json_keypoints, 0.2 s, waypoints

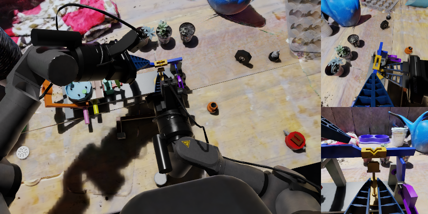R 486 -83 72, 96 0 -27, 0 -100 0, 12. L 500 -39 158, 20 -76 -62, -97 -26 0, 0. Camera 144 -7 841, 30 -6 -95, -21 -98 0
{"right": {"points": [370.0, -83.2, 103.6, 485.7, -67.0, 71.7, 485.8, -98.8, 71.8]}, "left": {"points": [475.9, 52.6, 232.1, 490.8, -41.1, 158.0, 510.1, -35.9, 158.0]}}

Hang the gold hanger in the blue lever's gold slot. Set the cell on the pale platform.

{"right": {"points": [377.8, -84.4, 104.0, 493.6, -72.8, 73.2, 493.8, -92.8, 73.1]}, "left": {"points": [475.8, 52.6, 232.0, 490.7, -41.1, 157.9, 510.0, -35.9, 157.8]}}
